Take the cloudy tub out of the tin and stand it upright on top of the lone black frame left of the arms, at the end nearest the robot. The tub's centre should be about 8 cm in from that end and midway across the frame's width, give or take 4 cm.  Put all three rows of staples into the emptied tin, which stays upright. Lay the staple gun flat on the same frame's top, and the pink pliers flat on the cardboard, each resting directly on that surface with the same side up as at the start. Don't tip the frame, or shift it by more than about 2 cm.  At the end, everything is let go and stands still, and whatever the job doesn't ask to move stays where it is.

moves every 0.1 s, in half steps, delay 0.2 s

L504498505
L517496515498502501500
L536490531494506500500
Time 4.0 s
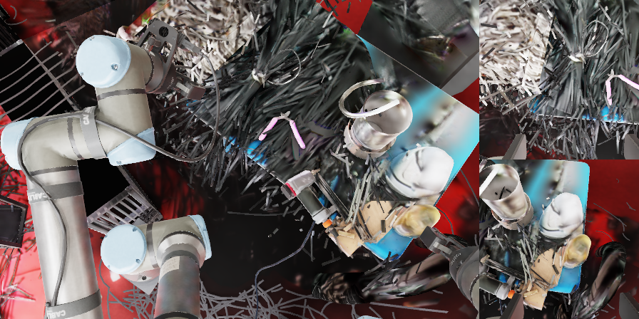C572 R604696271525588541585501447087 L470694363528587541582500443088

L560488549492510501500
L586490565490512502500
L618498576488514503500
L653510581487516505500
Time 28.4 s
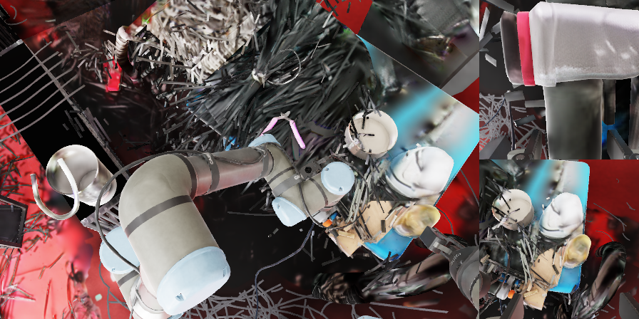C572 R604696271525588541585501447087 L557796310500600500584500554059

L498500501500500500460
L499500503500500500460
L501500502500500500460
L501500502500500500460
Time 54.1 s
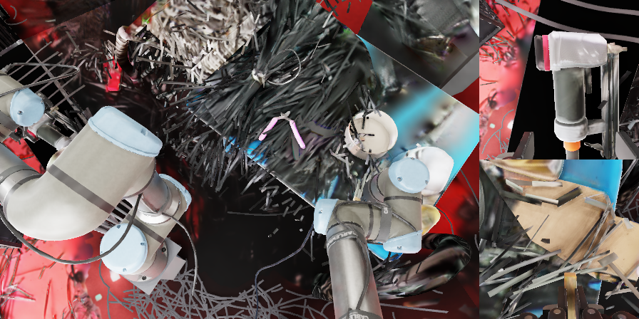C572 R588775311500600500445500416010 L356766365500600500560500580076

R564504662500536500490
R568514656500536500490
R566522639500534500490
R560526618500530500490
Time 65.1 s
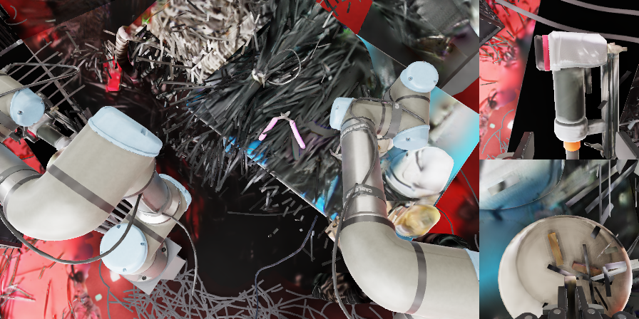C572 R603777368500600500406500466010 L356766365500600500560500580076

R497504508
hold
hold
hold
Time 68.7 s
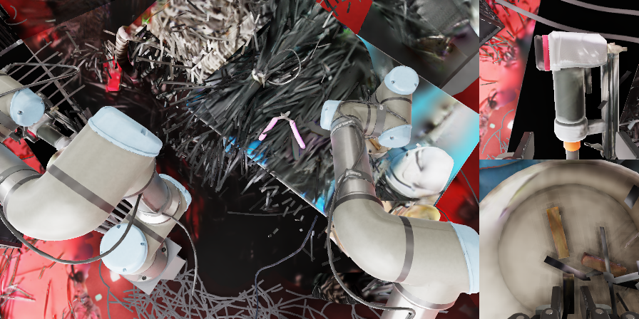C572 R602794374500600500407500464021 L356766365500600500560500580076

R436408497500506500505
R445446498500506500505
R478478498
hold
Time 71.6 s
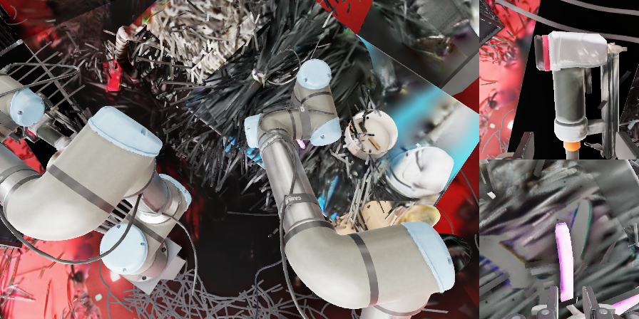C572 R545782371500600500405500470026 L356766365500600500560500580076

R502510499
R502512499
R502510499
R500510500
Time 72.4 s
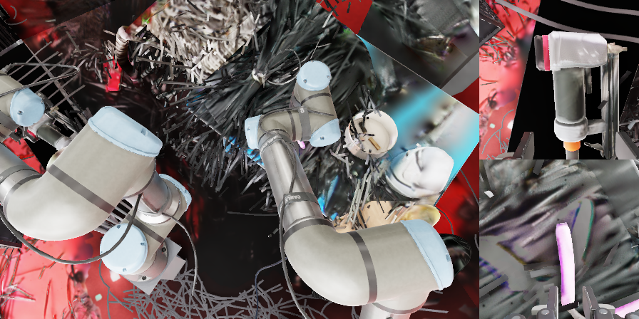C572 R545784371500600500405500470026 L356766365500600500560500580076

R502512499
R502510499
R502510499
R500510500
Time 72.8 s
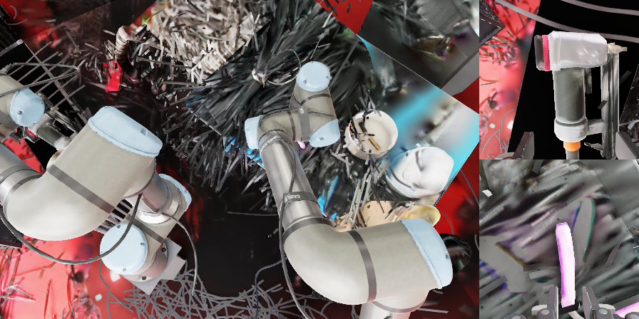C572 R545785372500600500405500470026 L356766365500600500560500580076

R500510500
R500510500
R500510500
R500510500
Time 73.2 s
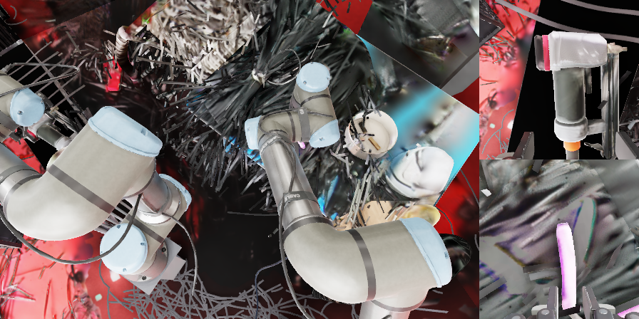C572 R545786372500600500405500470026 L356766365500600500560500580076

R502510499
R502510499
R502510499
R500510500
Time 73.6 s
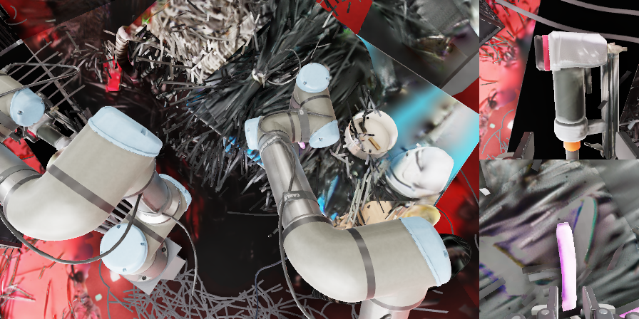C572 R545787372500600500405500470026 L356766365500600500560500580076

R500510500
R499510498
R499510498
R499510498
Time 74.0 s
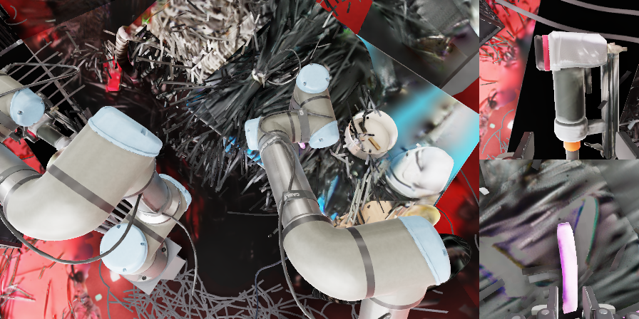C572 R545788372500600500405500470026 L356766365500600500560500580076

R500510500
R500510500
R500510500
R500510500
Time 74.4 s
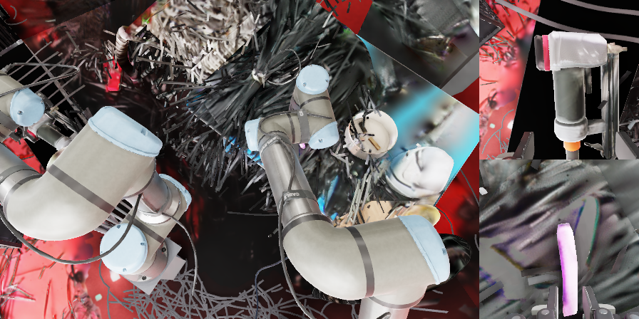C572 R545789372500600500405500470026 L356766365500600500560500580076

R499510498
R499510498
R499510498
R500510500
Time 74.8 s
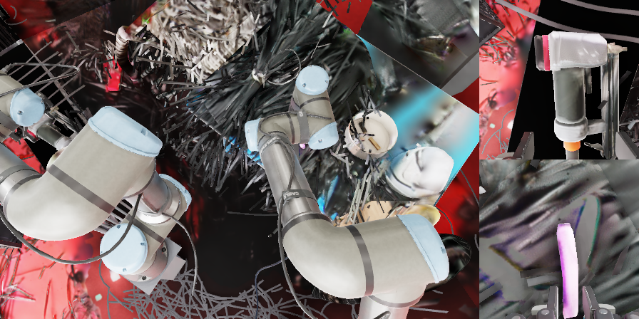C572 R545790372500600500405500470026 L356766365500600500560500580076

R500510500
R500510500
R499510498
R499510498
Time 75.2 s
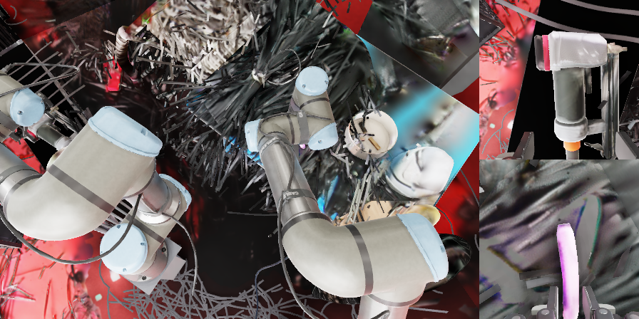C572 R545791372500600500405500470026 L356766365500600500560500580076

R499510498
R500510500
R500510500
R500510500
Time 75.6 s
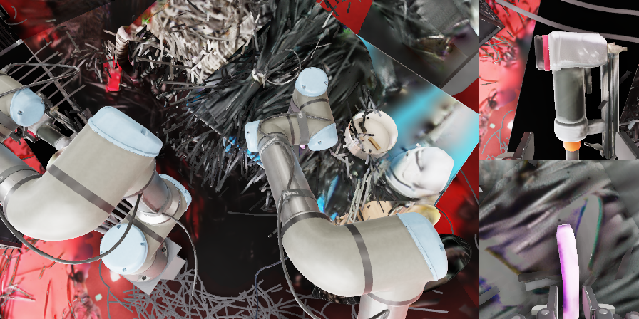C572 R545792372500600500405500470026 L356766365500600500560500580076

R500508500
R499506498
R499504498
hold
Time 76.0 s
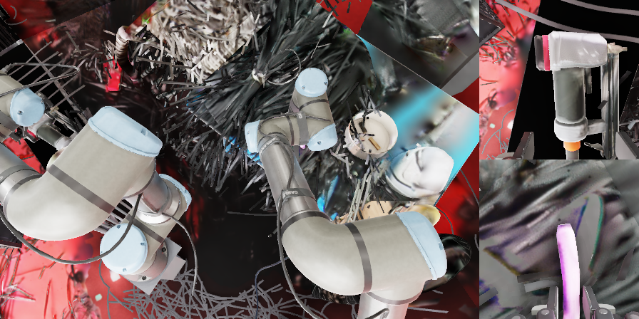C572 R545793372500600500405500470026 L356766365500600500560500580076

hold
hold
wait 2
R500500500500500500473
R500500500500500500473
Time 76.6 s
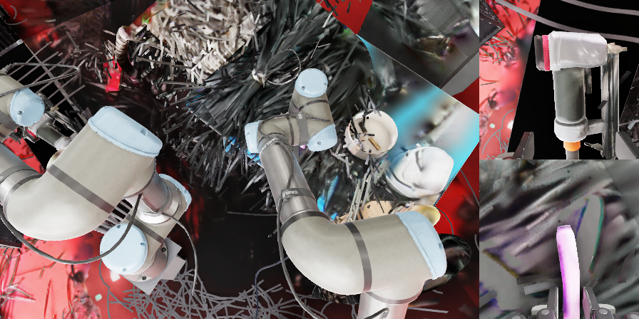C572 R545793372500600500405500470026 L356766365500600500560500580076

R500500500500500500475
R500500500500500500483
R500500500500500500483
R500500500500500500483
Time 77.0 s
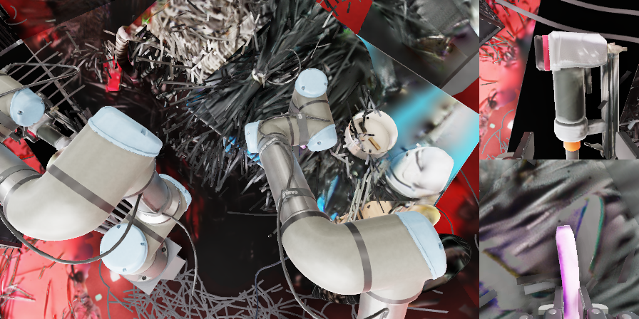C572 R545793372500600499405500470016 L356766365500600500560500580076

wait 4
R500486500
R500472500
R506448489500508500490
R514432481502516499490
R528434463502522499490
R537444451502522499490
R528468463500514500490
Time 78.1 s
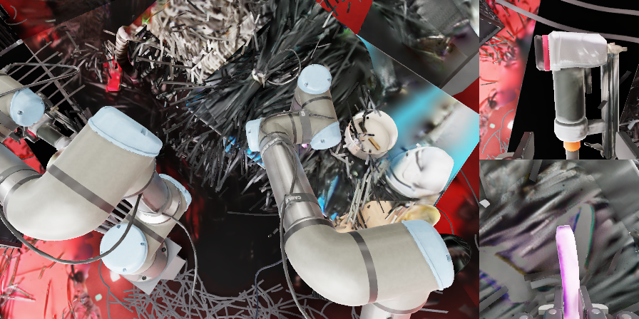C572 R546785369500600500403500476016 L356766365500600500560500580076

R513482484500506500490
R503498501
R501498502
hold
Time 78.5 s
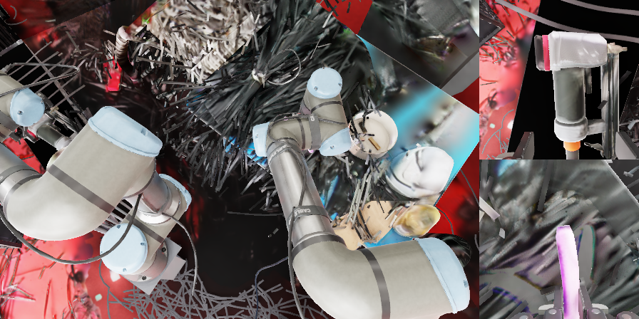C572 R550779364500600500401500484016 L356766365500600500560500580076

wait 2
R513498490500502500490
R542498464500506500490
R583502422500512500490
R618504380500518500490
R637510342500522500490
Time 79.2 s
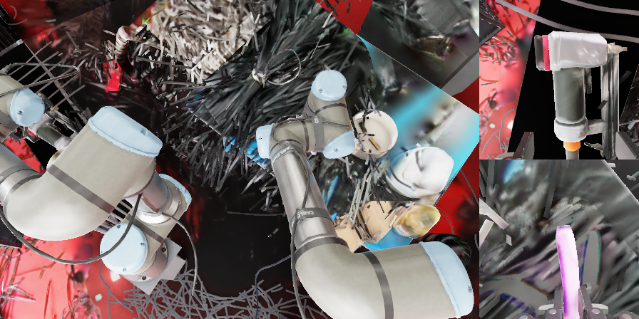C572 R555779360500600499401500486016 L356766365500600500560500580076

R641514313500526500490
R631520293502528499490
R614524287502528499490
R589528295502524499490
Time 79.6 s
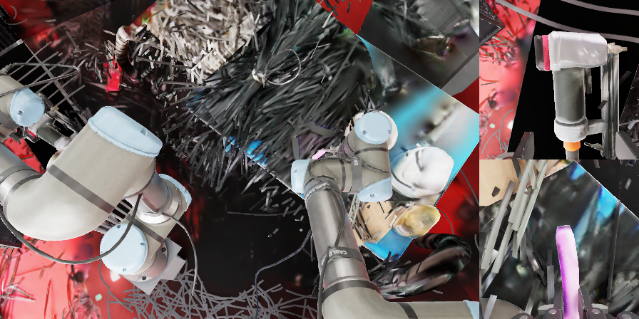C572 R579782331500600499400500500016 L356766365500600500560500580076

R565530317500520500490
R543526354500516500490
R523518407500512500490
R509508458
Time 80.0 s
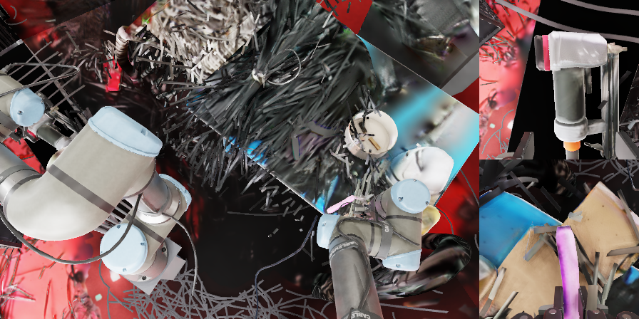C572 R594787296500600500401500515016 L356766365500600500560500580076

R502502488
hold
hold
hold
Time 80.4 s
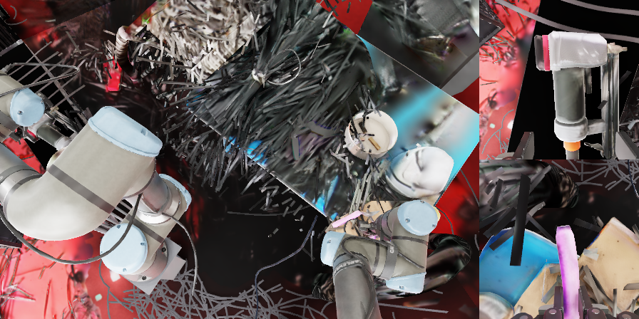C572 R597788287500600500402500519016 L356766365500600500560500580076

hold
R500512500
R500524500
R500534500
R500536500
R500530500
R499522498
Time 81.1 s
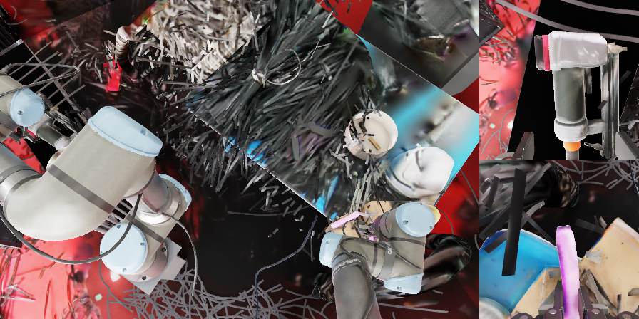C572 R597792287500600500402500519016 L356766365500600500560500580076

R499514498
R499512498
R500510500
R500506500500500500515
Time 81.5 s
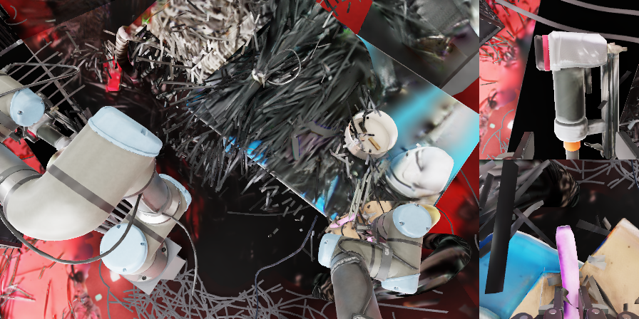C572 R597796287500600500402500519016 L356766365500600500560500580076

R500504500500500500515
R500502500500500500515
R499502498498500501507
hold
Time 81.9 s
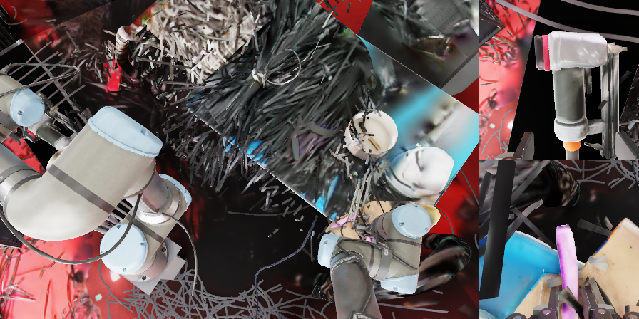C572 R597796287500600500402500519028 L356766365500600500560500580076

hold
hold
hold
hold
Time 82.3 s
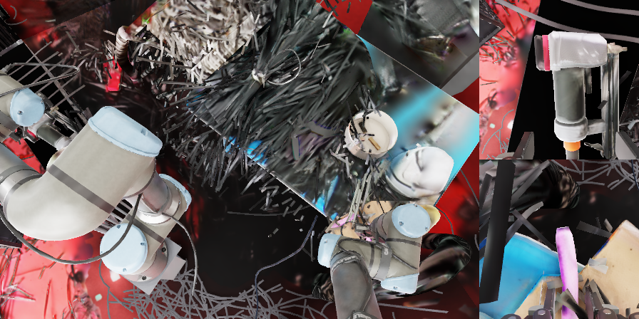C572 R597797287500600500402500519031 L356766365500600500560500580076

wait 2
R500486500
R500472500
R501442502
R501424502
R501410502502500499516
R500410500502500499516
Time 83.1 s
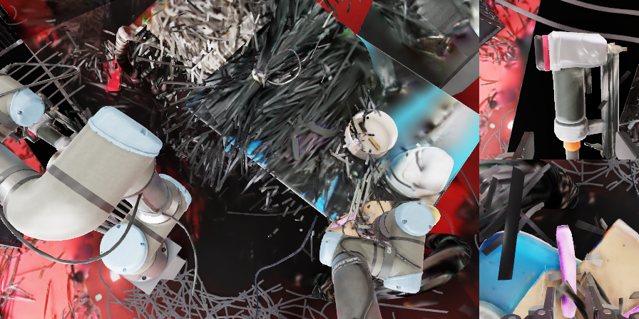C572 R597790287500600499402500519031 L356766365500600500560500580076

R500410500500500500527
R500410500500500500514
R500442500500500500511
R500476500
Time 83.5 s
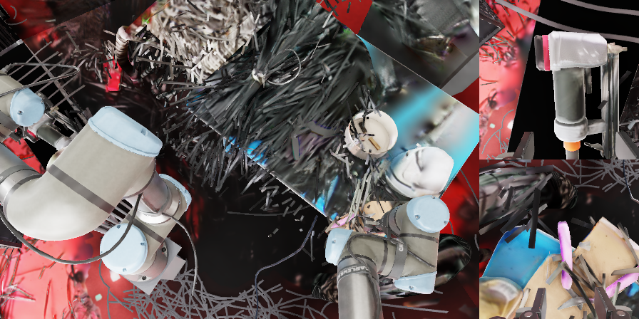C572 R597774287500600499402500519054 L356766365500600500560500580076

hold
hold
hold
hold
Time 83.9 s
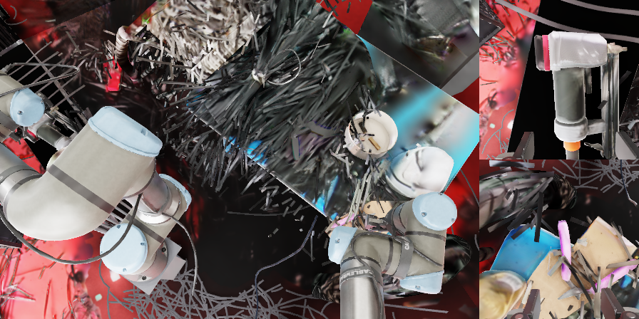C572 R597769287500600500402500519059 L356766365500600500560500580076

hold
hold
hold
hold
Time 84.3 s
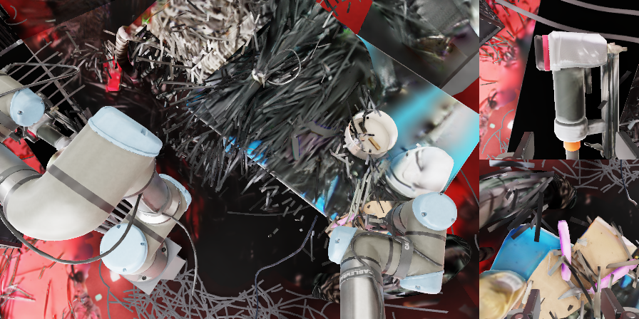C572 R597769287500600500402500519059 L356766365500600500560500580076

hold
hold
hold
hold
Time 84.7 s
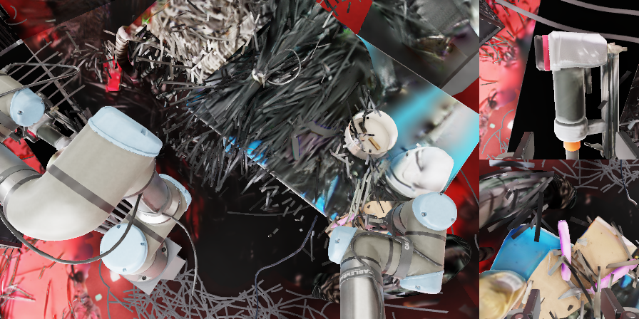C572 R597769287500600500402500519059 L356766365500600500560500580076

hold
hold
